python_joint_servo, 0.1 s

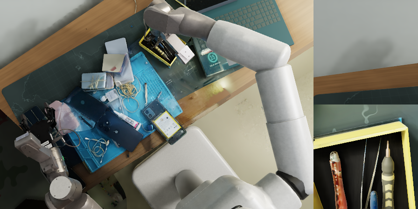R joints 95 25 -121 -49 -31 -67 34, 557 -240 41, 5 0 -100, -7 100 0, 9. L joints -10 11 1 -116 -11 52 -5, 573 226 198, 95 -17 -28, -18 -98 1, 70. Camera 288 -21 1093, 8 -7 -99, -62 -79 0
right.servo_j([1.664, 0.432, -2.110, -0.857, -0.549, -1.166, 0.600])
right.gripper.move(0.009)
left.servo_j([-0.177, 0.200, 0.011, -2.032, -0.196, 0.913, -0.089])
left.gripper.move(0.070)

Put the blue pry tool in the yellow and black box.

right.servo_j([1.690, 0.413, -2.181, -0.858, -0.538, -1.151, 0.546])
right.gripper.move(0.021)
